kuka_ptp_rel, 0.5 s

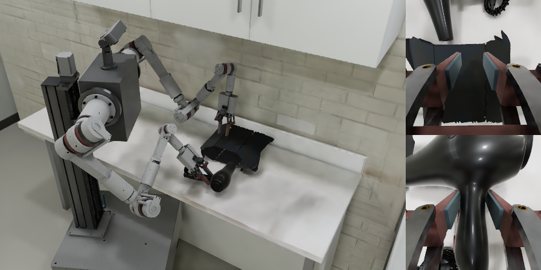R joints 128 -96 -146 -103 -8 109 71, 419 -39 44, 65 -7 -76, -27 -95 -14, 37. L joints -126 -104 116 -106 -27 140 64, 466 163 174, -9 -19 -98, -91 42 0, 33. Camera 539 -1497 1290, -9 82 -56, 99 10 0

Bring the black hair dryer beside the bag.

R: PTP_REL {A1 -0.26, A2 0.13, A3 -0.31, A4 0.53, A5 -0.07, A6 -0.78, A7 0.38}
R: GRIP(0.0)
L: GRIP(33.4)
